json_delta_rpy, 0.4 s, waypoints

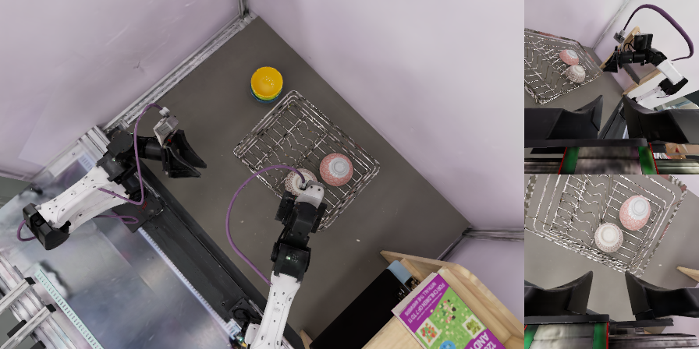R 358 -112 212, 58 31 -75, 48 -88 0, 67. L 227 153 302, 61 -79 8, -60 -39 70, 38. Camera 238 -79 1199, 11 11 -99, 73 -68 0

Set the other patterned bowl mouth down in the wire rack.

{"right": {"position": {"x": -18.7, "y": -9.6, "z": 10.9}, "rotation": {"roll": 0.2, "pitch": 0.3, "yaw": -0.1}}, "left": {"position": {"x": 0.0, "y": 0.0, "z": -0.2}, "grip": 0.44}}
